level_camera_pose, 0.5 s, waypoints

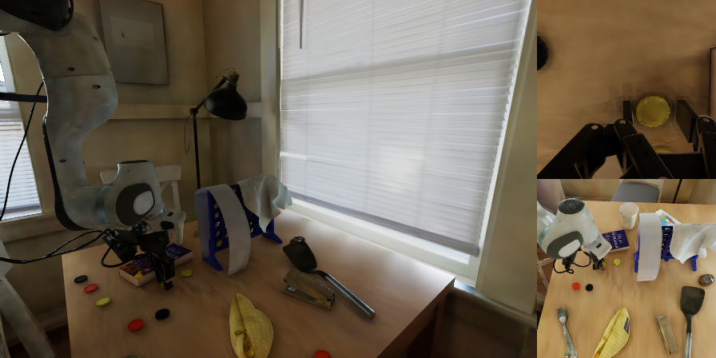R -293 445 661, 8 99 7, -71 1 71, 45. Camera 461, 0 23 97, 100 1 0
R427611415508599507429501571045

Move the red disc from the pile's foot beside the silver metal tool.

R425592396507599508423501564045
